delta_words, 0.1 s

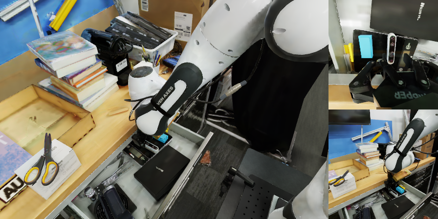R -73 665 502, -1 100 1, -55 1 -84, 47. Camera 935, 0 69 72, 100 0 0

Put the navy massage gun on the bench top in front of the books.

R left 8 up 37 near 61 tipnear 1 cw 5 tipright 1 open 7
